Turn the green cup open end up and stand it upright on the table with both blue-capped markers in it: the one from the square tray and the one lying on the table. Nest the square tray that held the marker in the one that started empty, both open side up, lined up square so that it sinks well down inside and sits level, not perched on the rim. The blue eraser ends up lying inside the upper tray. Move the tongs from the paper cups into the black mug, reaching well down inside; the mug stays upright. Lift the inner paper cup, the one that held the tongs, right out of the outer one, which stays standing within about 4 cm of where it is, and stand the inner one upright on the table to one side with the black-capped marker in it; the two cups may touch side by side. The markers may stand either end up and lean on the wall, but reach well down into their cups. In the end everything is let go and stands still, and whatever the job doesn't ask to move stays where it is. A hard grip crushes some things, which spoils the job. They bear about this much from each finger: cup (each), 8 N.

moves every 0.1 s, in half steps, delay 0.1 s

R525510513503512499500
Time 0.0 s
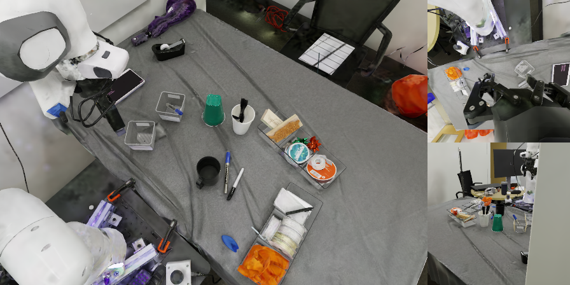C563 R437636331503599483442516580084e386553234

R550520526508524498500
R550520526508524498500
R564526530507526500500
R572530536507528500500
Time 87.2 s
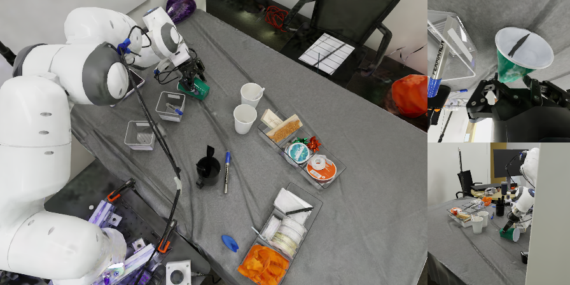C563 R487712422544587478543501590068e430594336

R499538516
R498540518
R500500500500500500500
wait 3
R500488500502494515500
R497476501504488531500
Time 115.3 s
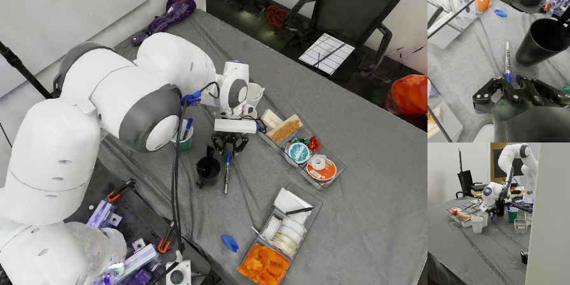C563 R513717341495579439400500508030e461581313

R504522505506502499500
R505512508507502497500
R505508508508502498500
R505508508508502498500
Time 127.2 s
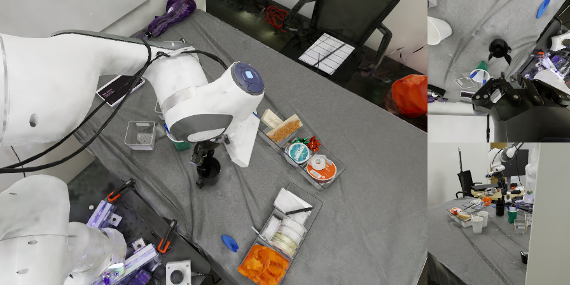C563 R488663322472596504466494406036e413543270

R529502438495518485518
R532506435495520485518
R538510425495522482515
R530508441496518488506
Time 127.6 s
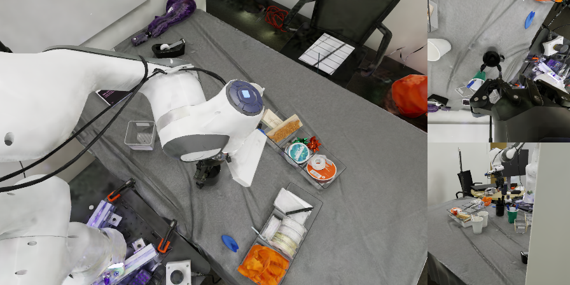C563 R493664312479598504458495409051e409543269

R531510439497518486500
R535514437495520485500
R539520427495522482500
R528516444496518488500
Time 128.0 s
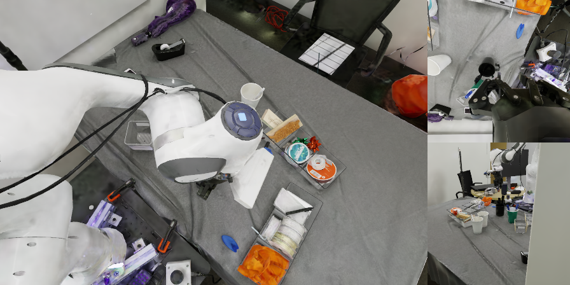C563 R498667301487599503451496413054e406544268

R529520443497518486500
R533526440495520485500
R537532429495522482500
R529526447496520488500e515498488
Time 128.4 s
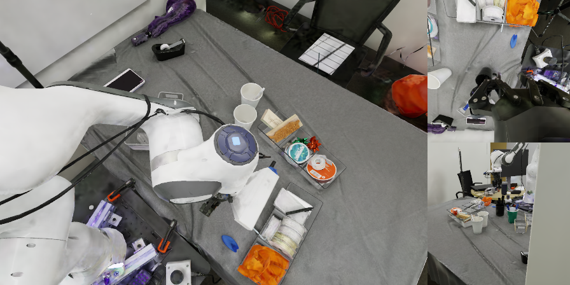C563 R502671291495600501444499417054e406544268

R527534449498514492500e535496486
R531542451499510497500
R536556447501508498500
R531548463502506501500
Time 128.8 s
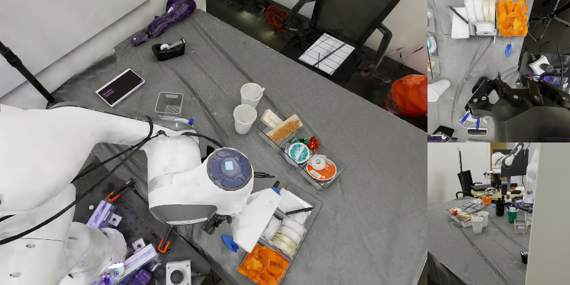C563 R505675282501600500440500420054e408543267

R531560463
R532570461
R535582456
R528568466
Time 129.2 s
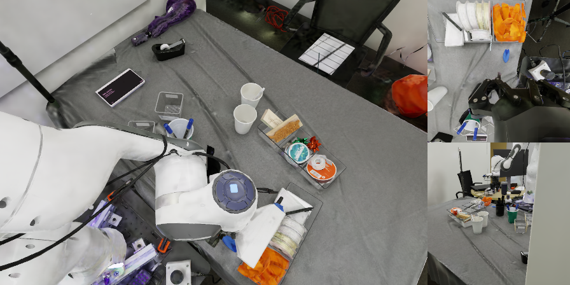C563 R508682275502600500439501421054e417543266

R526578474
R525584478
R527592479
R524580484
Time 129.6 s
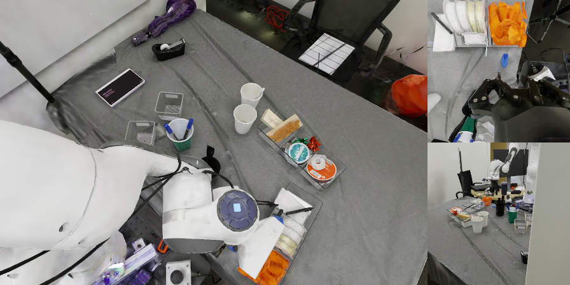C563 R510692271502600500439501421054e428544265

R522576488
R523568493
R524560496
R521554497
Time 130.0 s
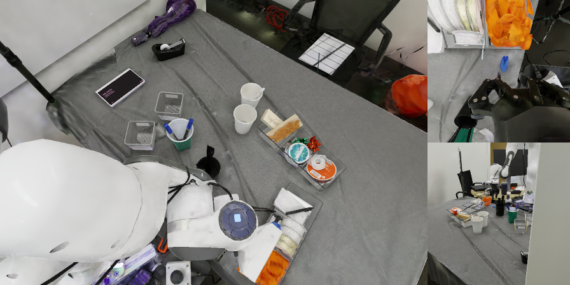C563 R510701269502600500440501420054e439547263

R520548498501506503500
R518544497501506503500
R518540497499506502500
R518536497499506502500
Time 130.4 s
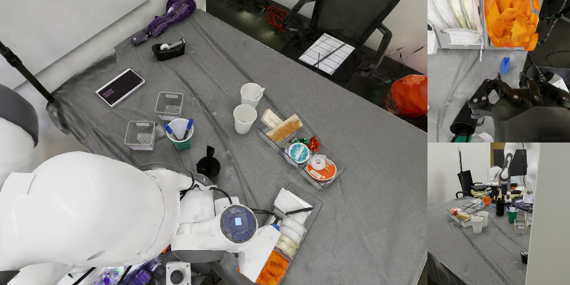C563 R511707269501600501440501420054e445549262

R517536499499506502500
R516536501499506502500
R516530501499506502500
R515524502499506502500
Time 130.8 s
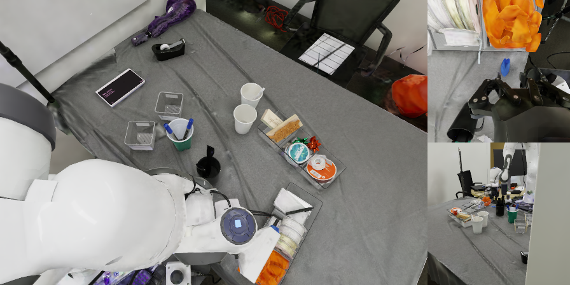C563 R511709268501600500440501420054e448550261

R515520502
R515516502
R515516502
R514514504
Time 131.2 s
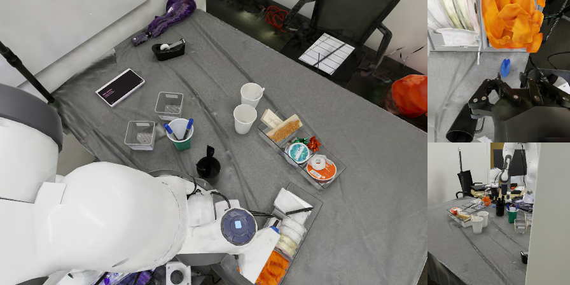C563 R511710268501600500439501420054e450551261

R512514503
R508512503
R504508500
hold
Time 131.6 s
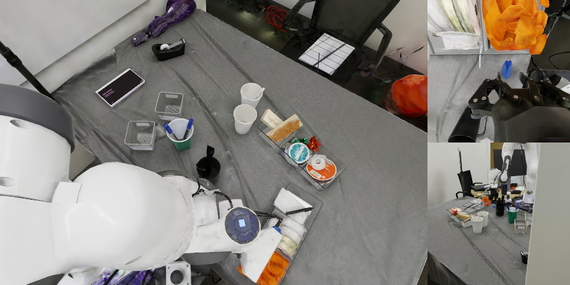C563 R513712268501600500438500422054e452552262

hold
R498496499
R497494501
R497494501
R497494501
R497496501
R497496501
R497496501
R497496501
R497496501
R497496501
R496496500
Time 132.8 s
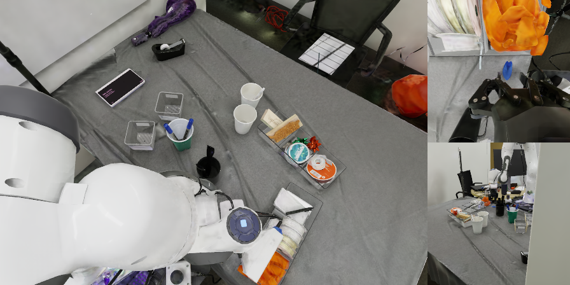C563 R514713268501600500438500422054e453552262

R496498500
R496498500
hold
hold
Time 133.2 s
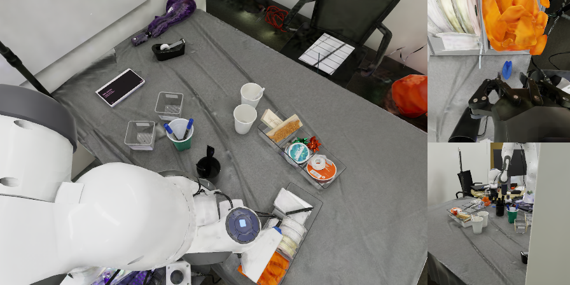C563 R513712268501600500438500422054e452552262

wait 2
R502518501
R504532500
R504534500
R506542501
R507546500
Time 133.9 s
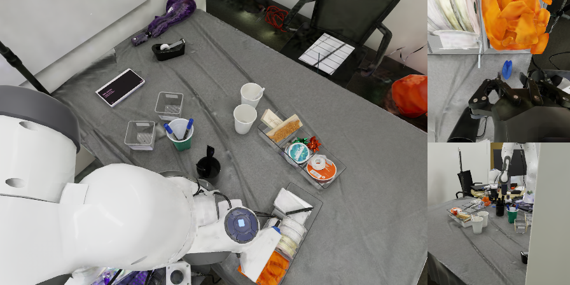C563 R513714269501600500438500421054e453553262

R510544499
R513542499
R514540497
R515538498
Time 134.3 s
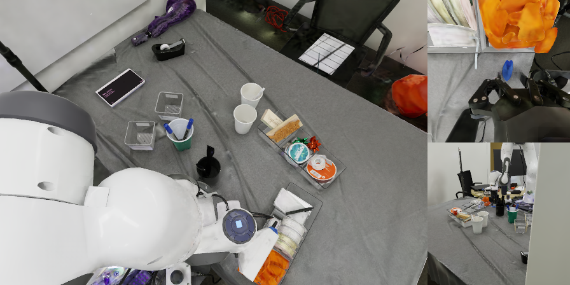C563 R512717269501600500438501421054e457555262

R515538498
R515536498
R514530497
R514524497
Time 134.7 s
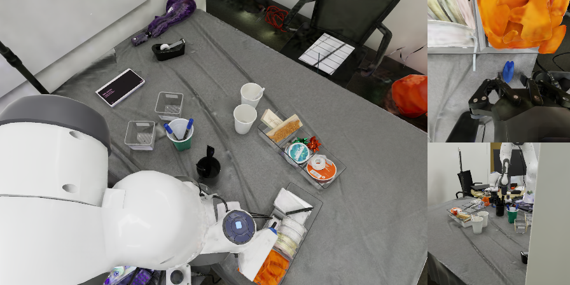C563 R512720269501600500438501421054e460557262

R514520497
R514518497
R514518497
R511516497
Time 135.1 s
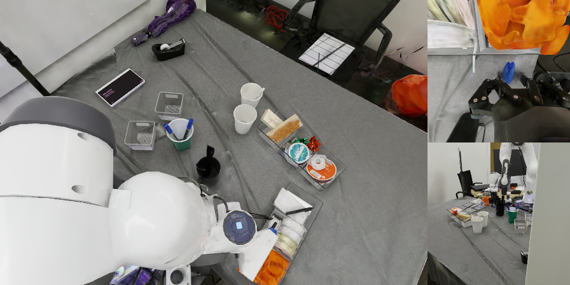C563 R512721269501600500438501422054e461557262

R508514498
R506508499
hold
R500500500
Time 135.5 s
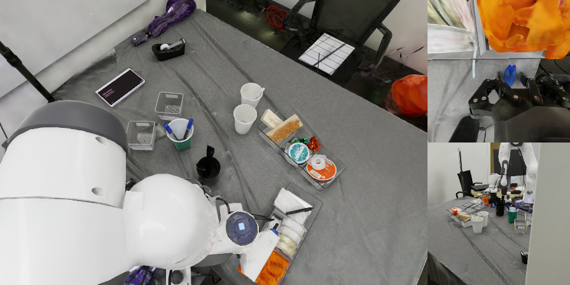C563 R514723269501600500438500422054e463559262

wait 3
R500498500
R500496500
R500496500500500500460
R500496500500500500460
R497496501500500500460
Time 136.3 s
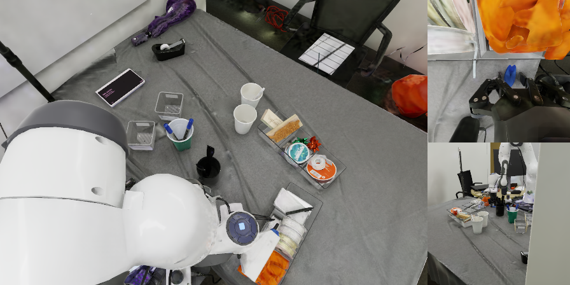C563 R514723268501600500438500422046e463559262

R493494503502500501460
R490492505501498503468
R490492505501498503469
R490492505501498503469
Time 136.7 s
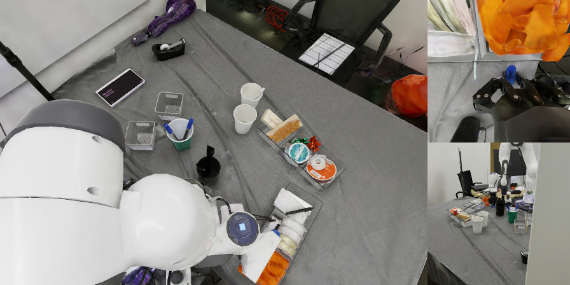C563 R515722268501600500437501422030e462558262

R490492505501498503469
R490492505
R490492505
R490492505
R490492505
R488464504501500503490
R488436504501502503490
R476394504
R463356503501506503490
R438336508501506503490
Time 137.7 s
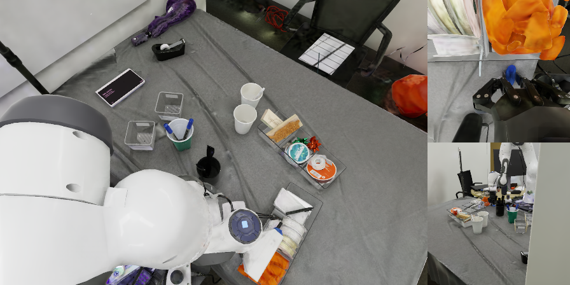C563 R516717269501600500437501423030e457555262

R436368505
R418370510
R401382525499502502490
R388380543
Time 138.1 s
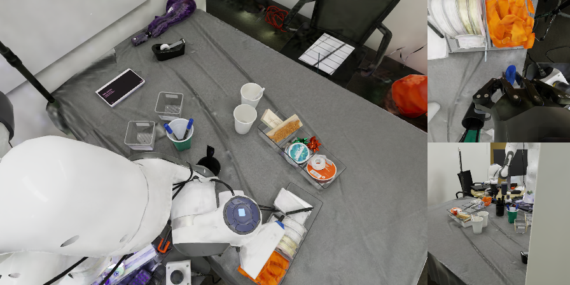C563 R511699272501600500434501425030e436546264

R380384567500502500490
R402412552
R400420558
R407436555500504500490
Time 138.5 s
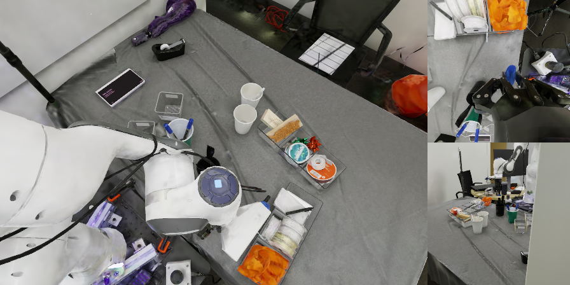C563 R500685281501600500434501425030e413543266

R410442561
R415448564499506502490
R433460543
R435466544
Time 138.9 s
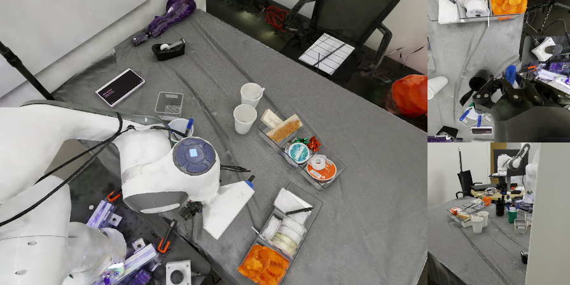C563 R490678292501600500433501426030e397545265

R433470550502506501490
R428470561
R440476547
R440476547
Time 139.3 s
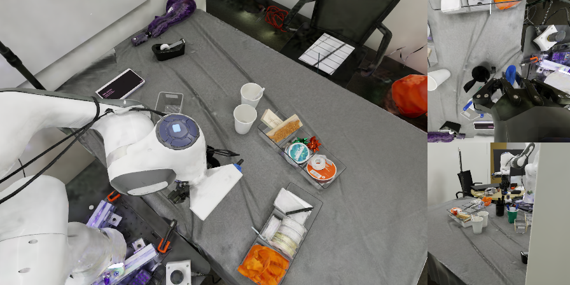C563 R484674301501600501432501427030e389547263

R438478553499506502490
R433478565499506502490
R445480550
R449480555
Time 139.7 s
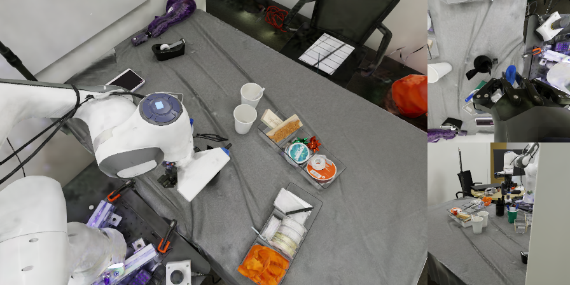C563 R477671310502600500431502428030e384549261

R447480561
R444480574500504504490
R452484557500504504490
R453488560500504504490
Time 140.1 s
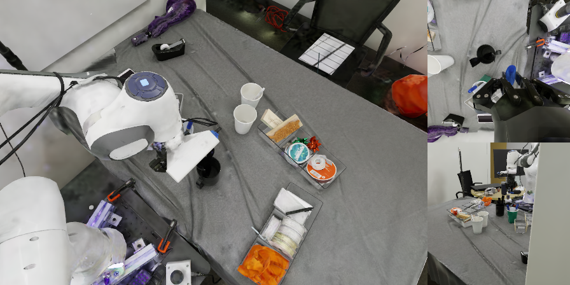C563 R472669320503600500430502428030e383549260

R451492566499506506490
R447494577499506506490
R453496563499504509490
R453498567499504509490
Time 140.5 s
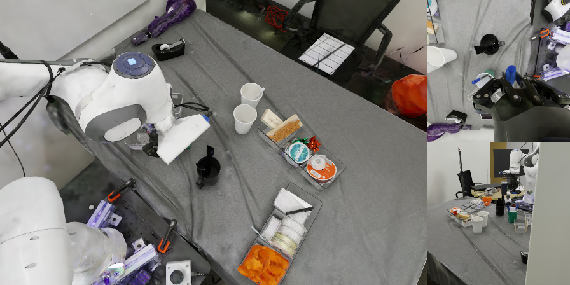C563 R467667330504600501429504430030e383549261

R454500570499504509490
R451502582499504509490
R457502565497504508490
R458506571497504508490
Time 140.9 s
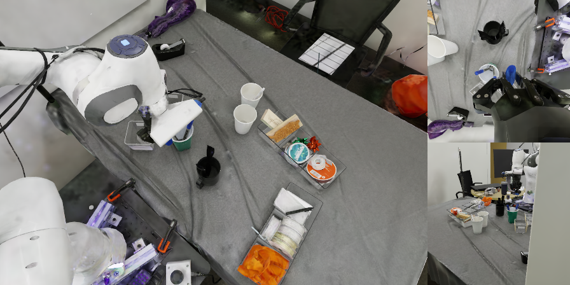C563 R462666341504600501428503431030e386548263

R462508575499504506490
R463510585499504506490
R476510565e548488533
R484514568e560488540
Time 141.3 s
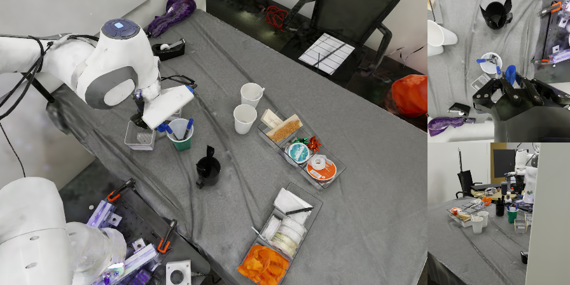C563 R456667352502600501427502432030e391547267

R485516573
R479520586498504503490
R482518569
R486520571
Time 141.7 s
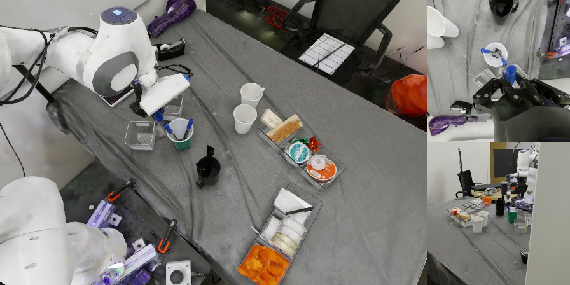C563 R453668363502600501426502433030e400545272

R490524576
R488528587500504504490
R489524571501504506490
R489530574500504507490
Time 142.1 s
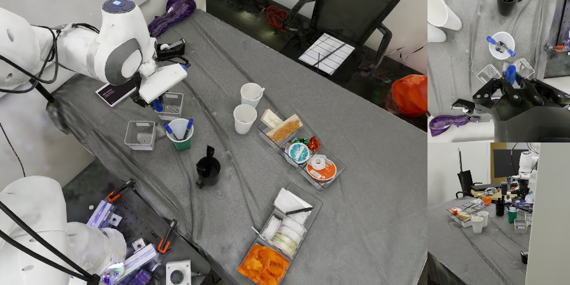C563 R452671373503600500425503434030e412545279

R494536577500504507490
R492542587500504507490
R489534571501502510490
R492546568501502510490
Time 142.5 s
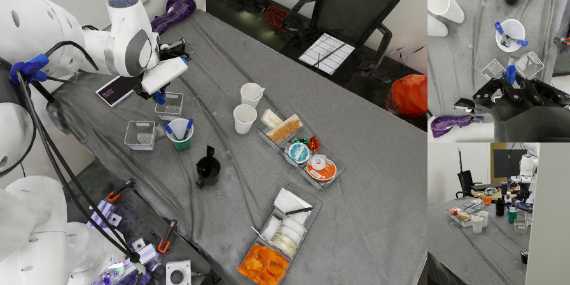C563 R452676384504600500424503435030e429548285

R500554564500502507490
R505560564
R502548553500502504490
R503548540
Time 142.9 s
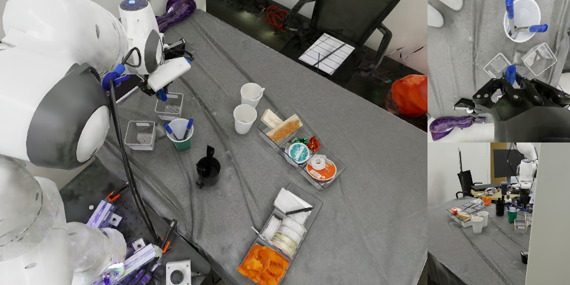C563 R452684393501600501424502436030e444555292

R508542529499502502490
R509536520
R509530515
R508522514
